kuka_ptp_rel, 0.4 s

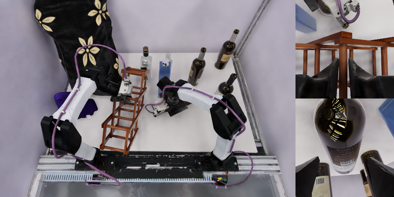R joints 39 105 75 -51 13 -77, 321 -129 87, 25 -6 -97, 88 43 20, 84. L joints -14 87 79 -70 53 87, 261 123 224, -7 -81 -59, -97 20 -16, 12. Camera -160 12 968, 49 3 -87, 1 -100 -3

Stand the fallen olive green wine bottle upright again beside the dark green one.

R: PTP_REL {A1 -0.95, A2 2.73, A3 -2.63, A4 5.05, A5 -0.27, A6 -1.09}
R: GRIP(84.4)
L: GRIP(0.0)
